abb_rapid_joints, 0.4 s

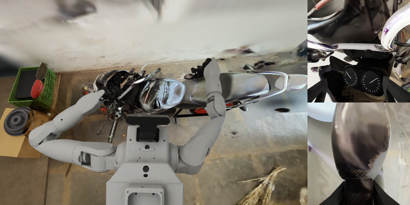R joints -58 -37 54 38 12 17 85, 721 -416 1030, -8 30 -95, 98 18 -2, 33. L joints 29 74 -34 -135 -23 3 77, 437 235 1233, 34 -17 -92, -58 74 -35, 71. Camera -7 -21 2316, 34 -1 -94, 2 -100 1
T_ROB_R: MoveAbsJ [-57.9,-37.1,54.0,38.2,11.7,17.2,84.9], vmax, fine, tool0;
T_ROB_R: g_MoveTo 32.6;
T_ROB_L: MoveAbsJ [28.7,73.7,-33.8,-134.7,-23.0,3.1,76.5], vmax, fine, tool0;
T_ROB_L: g_MoveTo 71.3;

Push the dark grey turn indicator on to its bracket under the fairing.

T_ROB_R: MoveAbsJ [-56.4,-43.1,52.0,53.2,8.3,8.7,89.9], vmax, fine, tool0;
T_ROB_R: g_MoveTo 0.0;
T_ROB_L: MoveAbsJ [26.7,77.7,-30.5,-136.4,-17.4,1.1,68.9], vmax, fine, tool0;
T_ROB_L: g_MoveTo 72.2;
